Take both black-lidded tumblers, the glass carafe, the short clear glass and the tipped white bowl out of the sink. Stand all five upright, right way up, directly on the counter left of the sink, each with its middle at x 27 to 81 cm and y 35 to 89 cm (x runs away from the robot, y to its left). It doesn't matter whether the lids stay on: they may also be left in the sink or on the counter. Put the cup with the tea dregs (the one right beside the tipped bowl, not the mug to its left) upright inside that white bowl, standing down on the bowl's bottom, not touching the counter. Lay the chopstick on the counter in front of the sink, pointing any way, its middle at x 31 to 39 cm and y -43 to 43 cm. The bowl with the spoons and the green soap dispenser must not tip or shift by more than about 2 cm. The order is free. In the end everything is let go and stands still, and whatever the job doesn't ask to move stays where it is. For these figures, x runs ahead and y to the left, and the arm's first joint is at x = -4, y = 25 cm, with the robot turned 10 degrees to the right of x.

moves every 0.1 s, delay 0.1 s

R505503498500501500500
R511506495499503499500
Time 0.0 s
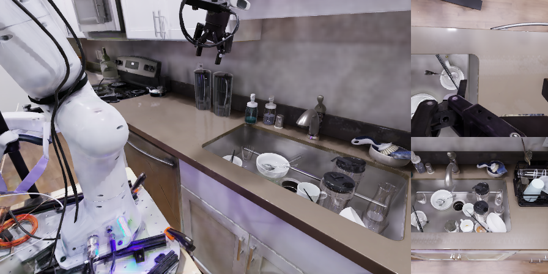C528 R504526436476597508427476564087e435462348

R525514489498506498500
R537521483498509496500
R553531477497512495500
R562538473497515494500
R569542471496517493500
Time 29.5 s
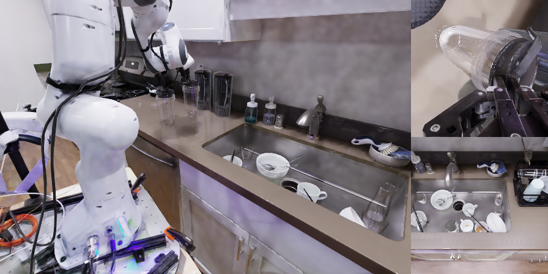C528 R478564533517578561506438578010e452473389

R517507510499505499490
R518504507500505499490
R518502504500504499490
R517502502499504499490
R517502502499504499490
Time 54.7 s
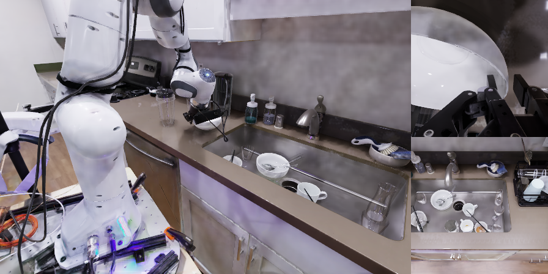C528 R485607497477579556413510452027e465477388

R512459477
R523458465498506500500
R531461455497513500500
R542471445495523501500
R550479439494529502500
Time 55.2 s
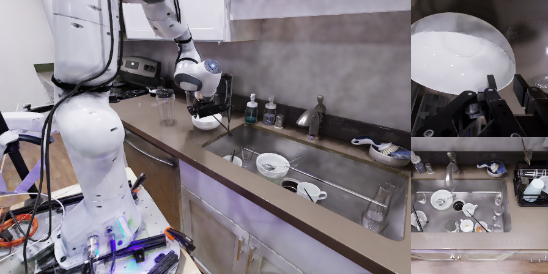C528 R493597491481579558409508459027e460472381

R556483437494533503500
R560485437494536502500
R561486438494537502500
R561486440494537502500
R561487440494537502500
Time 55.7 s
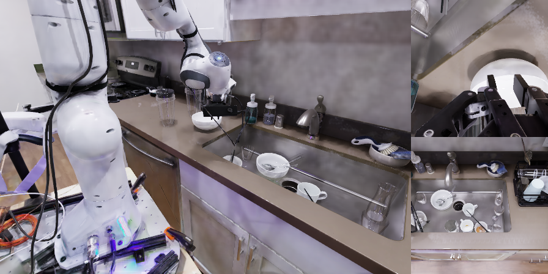C528 R516592471501583556400501500027e455467372

R562488441494537501500
R563490441495537501540
R563492442496536500540
R566495442498535499539
R568497442499534498529
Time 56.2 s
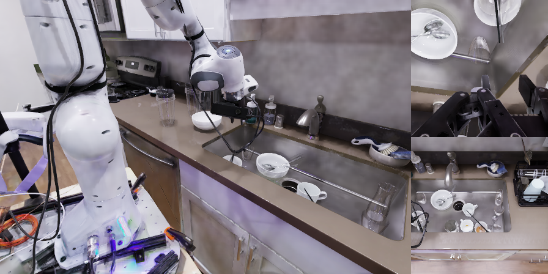C528 R541590450522586546411498546045e456466368

R570501443499534497520
R573506444500533496510
R574509447500533496500
R577510449501533496500
R579509451501533496500
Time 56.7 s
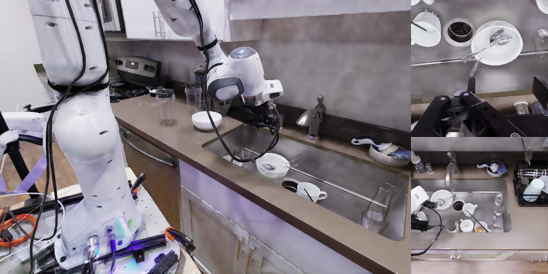C528 R566590427540586531439499579069e462468368

R579508454501533495500
R581509457500532495500
R582510459499532494500
R585514463499531494500
R587519465498530495500
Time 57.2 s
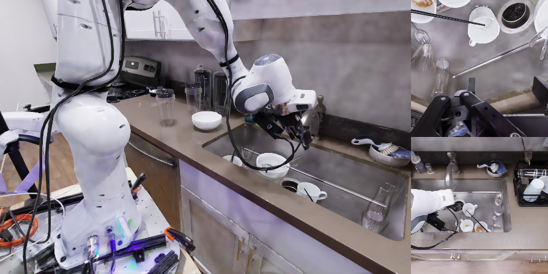C528 R593594406551585513479498598069e473476377

R590526470498523495500
R592530473498516495500
R593536479498511496500
R593540481499508497500
R590541487500507497500
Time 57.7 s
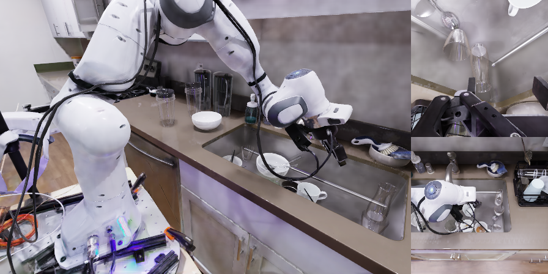C528 R622602393555583497505500600069e489494389

R587542491500506496500
R576537496500505496500
R567533500501504497500
R552523504501502497500
R542515504500501497500
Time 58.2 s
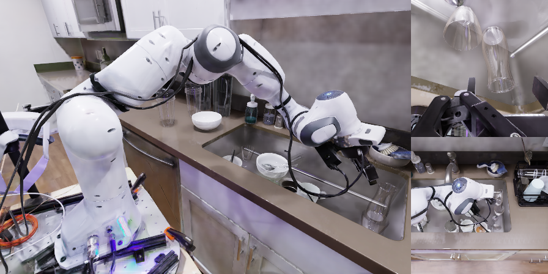C528 R646616387556583492513500599069e505518388

R528506505
R519501505
R512498505
R508497504
R506497502
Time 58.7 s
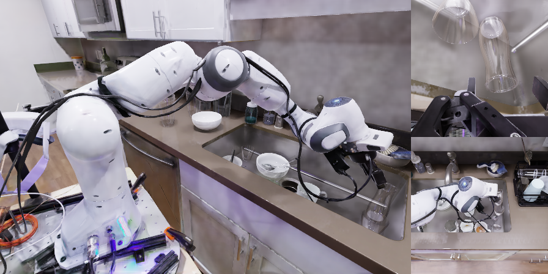C528 R654620388557582492514500599069e509528386

R504497501
R503498500
R502499500
hold
hold
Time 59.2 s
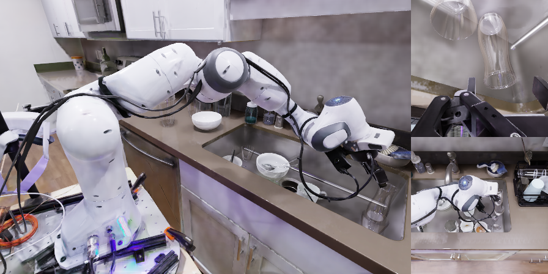C528 R655619388558581492514500599069e510530386

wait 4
R501503501500500498500
R503506501499500495500
R509513501498499489500
R514519501496499482500
R516523502495498479500
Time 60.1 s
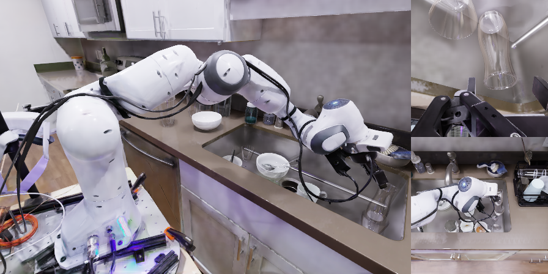C528 R656621388561578491514500599069e510533386

R517525502495498479500
R516520503496498483500
R517514503497498487500
R517509503499498491500
R518506503500498493500
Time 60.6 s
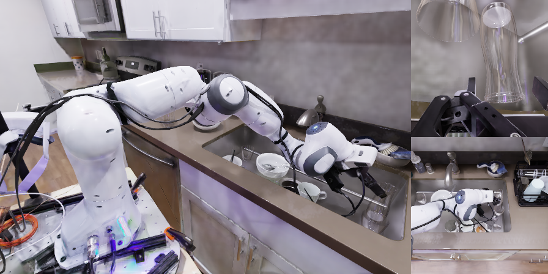C528 R660630387574566488513504599069e510548387

R518505501500499495500
R518507499500499496500
R517509498
R516510499
R512507499
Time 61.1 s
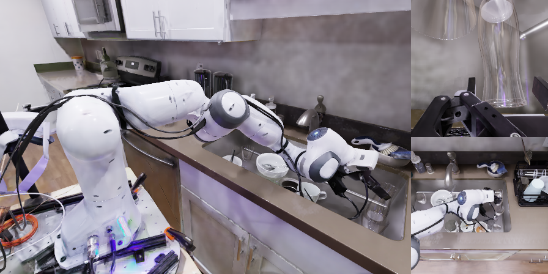C528 R665633388577563488513504599069e511558383

R508504499
R505501499
R504499499
R503498498
R503498497
